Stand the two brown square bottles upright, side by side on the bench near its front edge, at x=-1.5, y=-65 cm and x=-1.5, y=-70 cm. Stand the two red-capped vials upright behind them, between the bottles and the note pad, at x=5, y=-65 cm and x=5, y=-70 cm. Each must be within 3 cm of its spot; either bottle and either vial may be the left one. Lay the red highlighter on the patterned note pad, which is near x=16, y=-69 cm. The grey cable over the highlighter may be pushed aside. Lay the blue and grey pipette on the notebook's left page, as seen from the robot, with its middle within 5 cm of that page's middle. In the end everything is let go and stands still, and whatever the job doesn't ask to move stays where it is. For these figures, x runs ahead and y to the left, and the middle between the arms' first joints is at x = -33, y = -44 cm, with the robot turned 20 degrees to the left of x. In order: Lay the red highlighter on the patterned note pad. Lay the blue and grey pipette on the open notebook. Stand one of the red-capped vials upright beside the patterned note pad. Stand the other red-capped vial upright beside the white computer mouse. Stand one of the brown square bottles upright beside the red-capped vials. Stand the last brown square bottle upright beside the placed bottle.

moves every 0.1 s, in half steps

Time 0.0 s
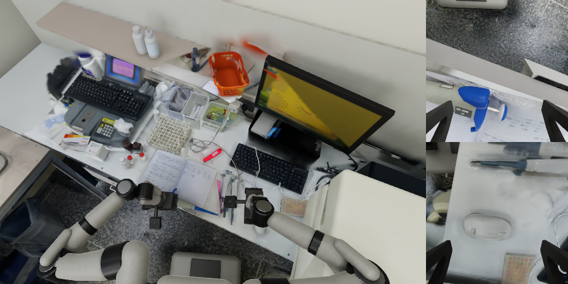C561 R541751308500600501510499599089e589666247 L450764317501600500400501505089e386707260

R497502508500498498500 L502500500500496500500
R494502521502494498500 L502502502500492500500
R488502527504492498495 L504502502500488500500
R486502527504492498495 L506502501498486502500e495464509
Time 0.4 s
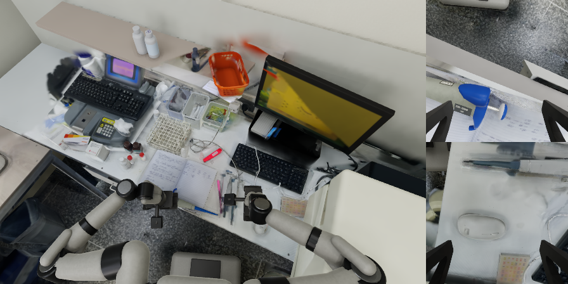C561 R540751311502600503508497600086e588667249 L451765317502600499400502499089e386706261

R484504528502490496500e483492530 L506502501498486502500e495456511
R487504529502490496500e481490532 L499496508502488502500
R486494525504492498500 L495494512504490502500
R485494530506492499493 L500500502500490502496
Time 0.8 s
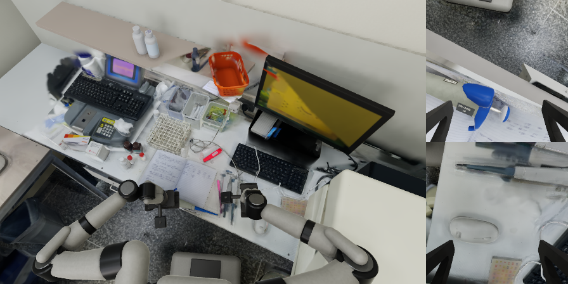C561 R538753315504600502503498600083e585667255 L452765317502600498400502491088e385701262

R487498531504492498493 L504500504500488502500e499470508
R485500536506490497500 L506500501500488502500e499466508
R483500532504490498500 L501496508502488502500
R485500532504490496500 L497494514504486502500
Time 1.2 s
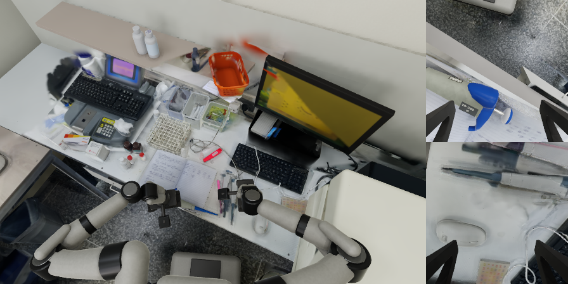C561 R536754320506600504498496600077e584668259 L454765317502600498402502482085e385698263

R487500529504490496500 L500500504500488502500
R484500528504490498494 L504500500500488502500e503478506
R487500529502490498494 L506500501500488502500e503472508
R485502530502490498500 L501496510502488502500
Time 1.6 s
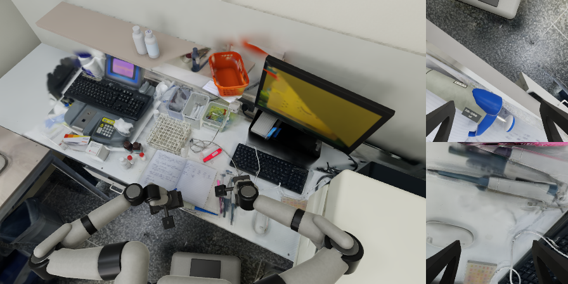C561 R534755326508600505492495600071e581670263 L456765316502600496403501475085e386695264

R485502530504490498500 L499494514502486502500
R485500530504490498500 L505500506500486500500
R485502530504490496500 L504502504500488500500e503484506
R488500521502494498500 L504502500500492500500e505478506
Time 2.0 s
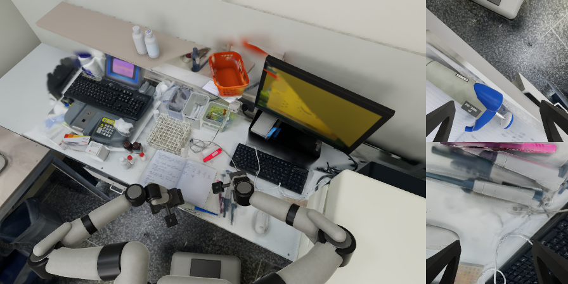C561 R531756331510599508487493599071e579671267 L457765316502600495405501467085e386694264

R488500519502494498493 L505496508502492500494
R488500525502492498493 L497496516504486502494
R485502530504490498500 L503502510500486500500
R485502530504490498500 L506502503500488500500e505486508
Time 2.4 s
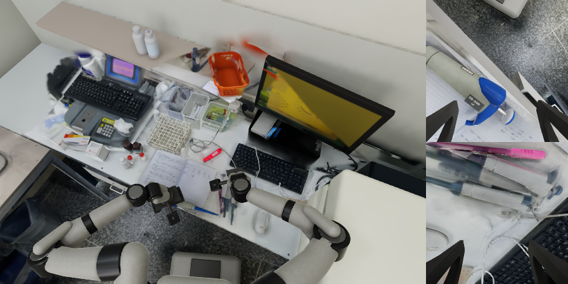C561 R529757335511599510482492598064e577672270 L458765317503600496408501460079e386692265

R485500530504490498500 L508502501500488500500e507480509
R485500530504490498500 L503498512502488502500
R488498519502494498500 L500494518504490502500
R490502519502494498494 L503500508502492500500
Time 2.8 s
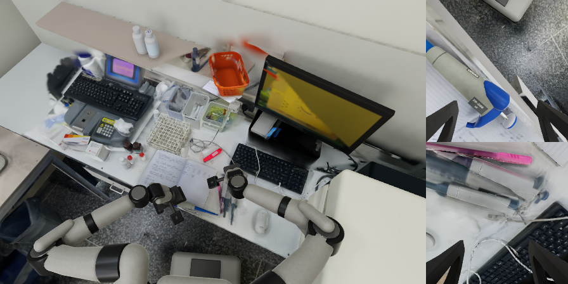C561 R527758340512599512478491597063e574674273 L459765318503600496411501454079e387690266

R488502525502492498494 L504502504500488500500e505486506
R485504530502490498500 L506502503500486500500e507482509
R482504528502490498500 L505496510502488500500
R484504526504490498500 L505494516502488500500
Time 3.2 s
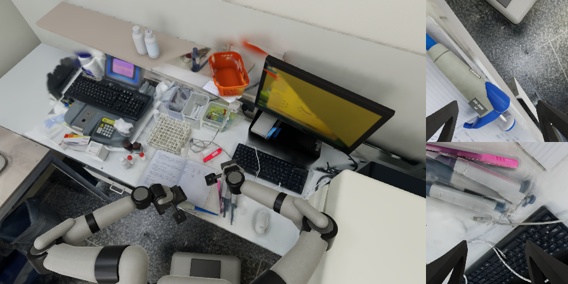C561 R525759345513598514472490595058e572675276 L460765318503600496415500447079e388688267

R484504526504490498500 L507500507500486500500
R490502519502494498500 L506500503500490500500
R488502519502494498493 L504502500500492500495e507482507
R486504523502492498493 L506504499498490500495e509480509
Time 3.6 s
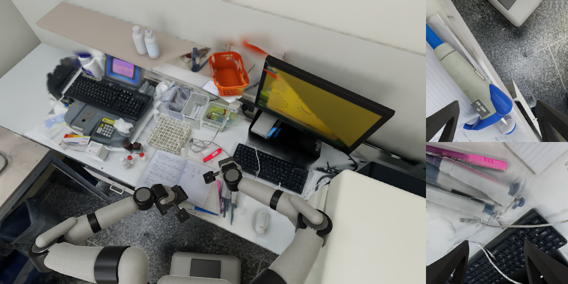C561 R523759350514598516468489594053e569676279 L461766317503600495419499441075e389687268

R484504528502490498500 L505496510502486500500
R484506528502490498500 L505494516504486500500
R484506528502492498500 L509498507500488498500
R484504526502492498500 L510502501500488498500
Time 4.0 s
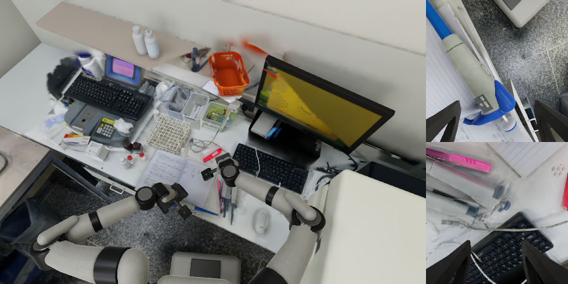C561 R521761355515597519463488592051e566678282 L462765320503600496425500433074e390687269

R482504524502490498495 L510502501500486500500e509490509
R484504526504490498495 L510502499498486500500e509488511
R484506526504492498500 L513494509502488498500
R484506528502492500500 L503496516504484500500
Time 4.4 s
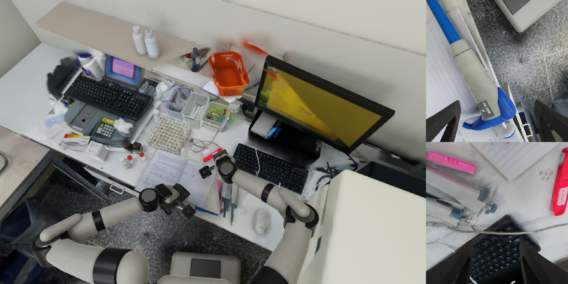C561 R518762360515597521458487590046e563680284 L464765319504600496432500427074e391686271

R483506530502492500500 L507500505500486498500
R486504523504494498500 L510500503500490498500
R484506520502494498500 L510502503500488498494e509490511
R484506524502492500500 L510500503500486500494e511488513
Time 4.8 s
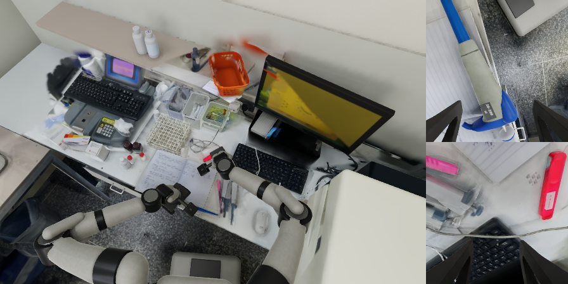C561 R516763365516596523454487588046e559682287 L466766318506600495438499421069e392686272

R484508528502492500500 L509498507500484500500
R486508527502494500500 L509498511502484500500
R482506524502494500500 L509500505500486498500
R484506522504494500494 L509500505500486498500
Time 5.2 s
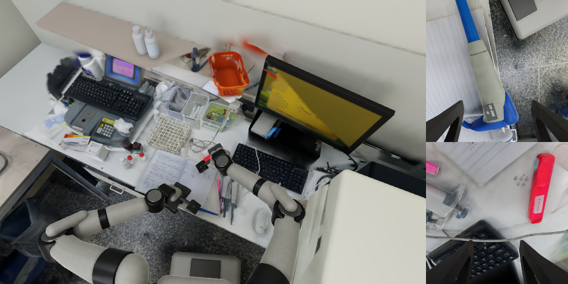C561 R514765370516596524451486586045e556684289 L467765320506600495447499415068e394686274

R484506522504494500494 L508502503500484498500e511494511
R486506521 L511500505502486498500e511492513
R486504521502494500500 L507498505502488500500
R486502519502494500500 L505500508500488500500
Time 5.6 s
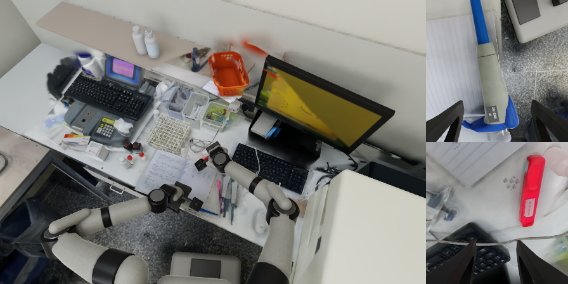C561 R512766373516596525449486585040e553686290 L469765320507600496455500411068e395685276

R488504517 L506502501500490500500
R491502513 L504502504500492500500
R491502513502496500500 L504502504500492500500
R491502513 L506502501500492500500e509490509
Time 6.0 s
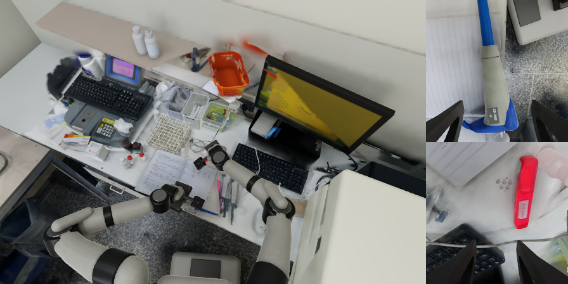C561 R511767375516595525448487584040e550687291 L470765320508600496460500408068e396686277

R491502513 L504500504500494500500e509486509
R491502511502496502500 L503498506502494500500
R493500513 L503498508502492500500
R493502513504496500500 L502500504500492500500
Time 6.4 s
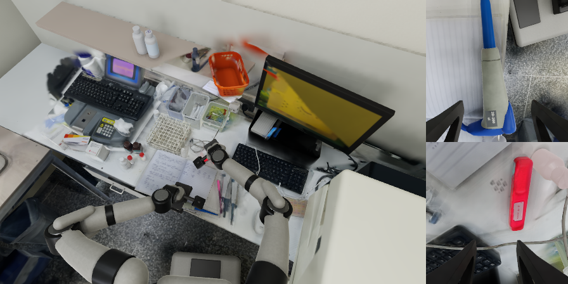C561 R511768377516595526447486584040e548688292 L471766320507600496464499407068e397685278

R491502513 L504500504500494498500
R489502511 L504500504502494498500
R491500511 L505498506502492500500e507492507
R493500513 L504500504500492500495e509490509
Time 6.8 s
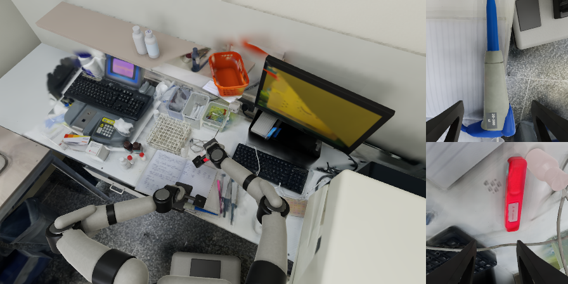C561 R510768379516595526447486583040e547689293 L472766320509600496468499405066e398685279

R491502513502496500500 L505500506500494500495
R491502511 L501500508502494500500
R491502509 L500502504
R493500507
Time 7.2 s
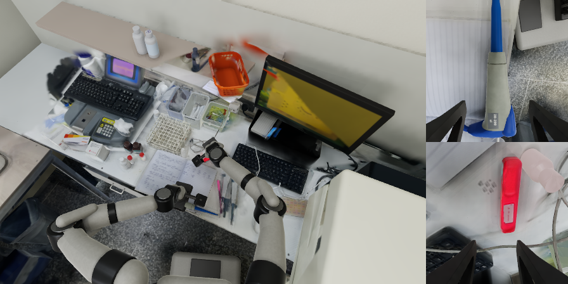C561 R509769380516595526446486583040e545690293 L472765321509600497470500405063e399685279

R494498505
R496498504
R498498504
R496498504
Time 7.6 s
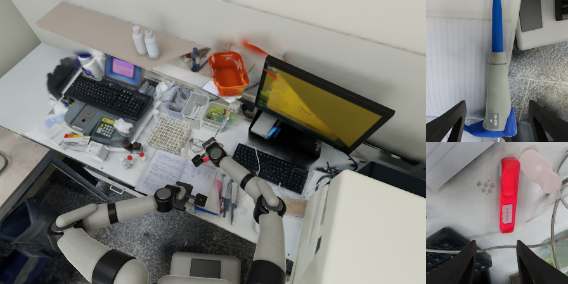C561 R509769381516595527446486583040e544690293 L472765321509600497470500405063e399685280

hold
hold
hold
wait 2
R496510504 L496510502
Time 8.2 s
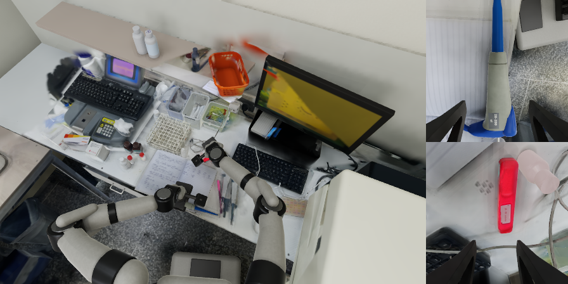C561 R508769381516595527445485582040e544690294 L472765321509600498470500405063e399685280

R495520511500498500500 L494518503
R491528509 L494522503
R489528507 L498520500
R487526509 L500520500
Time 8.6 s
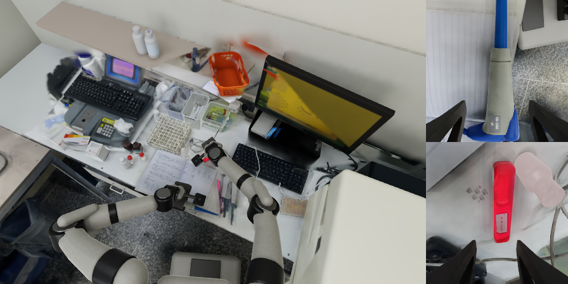C561 R508774383516595528445485582040e540693295 L471769322509600498472500404063e399686280

R487524509 L500518498
R489526507500498502500 L500524496
R491528507 L500528498
R494524505 L500526496
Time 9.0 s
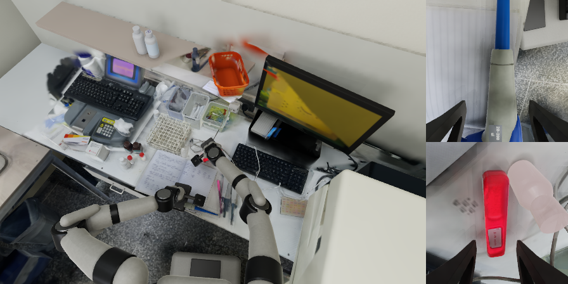C561 R507779386515595528444485582040e535696295 L470773322509600498472500404063e399689280

R494522503 L500526496
R492520503 L502526498
R494516501 L502522496
R498512498 L504516496
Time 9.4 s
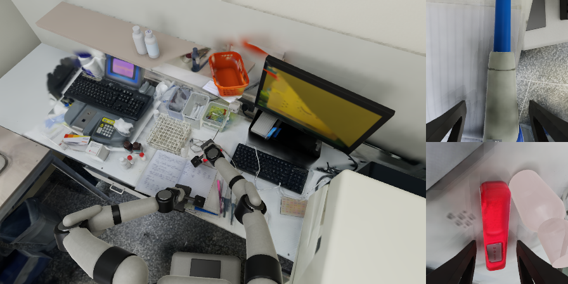C561 R506783386515595528444485582040e531698296 L470777322509600498472500404063e400691280

R498506498500500500460 L504510498500504500460
R500502500500500500460 L502506498500504500460
R500500500500500500477 L502502496500504500460
R500500500500500500480 L500502498500502500467
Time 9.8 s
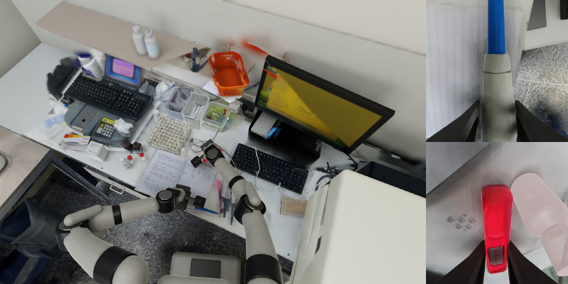C561 R506783386515595528444485581021e531698296 L470778322509600498471500404034e400691280

R498500500500500500480 L500502498500502500467
R500500500500500500480 L500502498500502500467
R504494496498498502490 L500498498
R507488491496498504490 L500496498
